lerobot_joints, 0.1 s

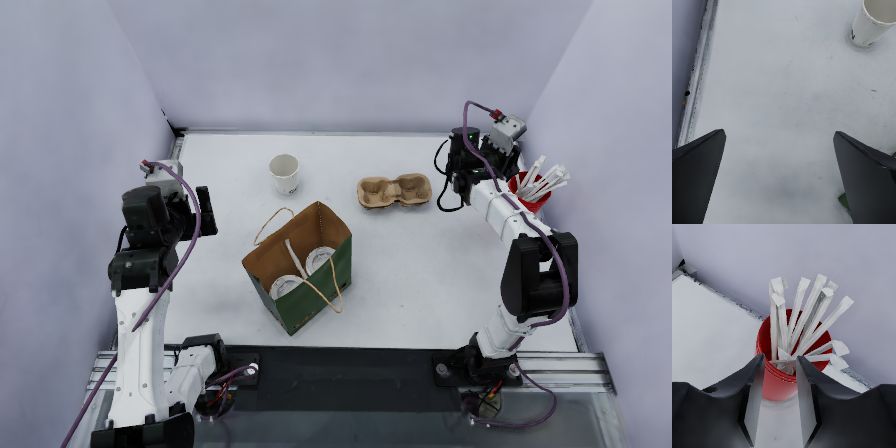R joints 9 97 75 -9 70 18, 426 -399 239, 44 -88 -18, -86 -47 19, 27. L joints 7 49 61 -43 1 0, 262 338 276, 86 10 -51, 12 -99 0, 91. Camera -177 19 965, 52 1 -86, 0 -100 -1
{"right_j1.pos": 8.6, "right_j2.pos": 97.2, "right_j3.pos": 74.5, "right_j4.pos": -9.1, "right_j5.pos": 69.6, "right_j6.pos": 18.2, "right_grip.pos": 30, "left_j1.pos": 7.0, "left_j2.pos": 48.6, "left_j3.pos": 60.8, "left_j4.pos": -42.8, "left_j5.pos": 0.9, "left_j6.pos": -0.1, "left_grip.pos": 99}

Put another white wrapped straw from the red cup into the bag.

{"right_j1.pos": 6.8, "right_j2.pos": 98.7, "right_j3.pos": 74.5, "right_j4.pos": -8.9, "right_j5.pos": 67.8, "right_j6.pos": 16.5, "right_grip.pos": 30, "left_j1.pos": 7.0, "left_j2.pos": 48.6, "left_j3.pos": 60.8, "left_j4.pos": -42.8, "left_j5.pos": 0.9, "left_j6.pos": -0.1, "left_grip.pos": 100}
